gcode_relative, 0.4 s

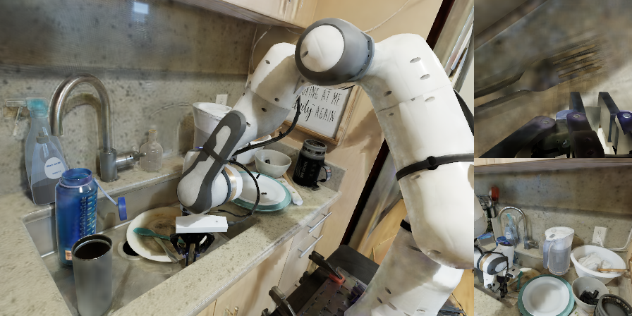R 478 125 32, -18 11 -98, 53 85 0, 18. Camera 39 533 652, 58 -71 -40, -71 -68 17

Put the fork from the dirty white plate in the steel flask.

G91 G1 X1.6 Y1.2 Z52.2 A2.0 B1.4 C-1.1 S0.0
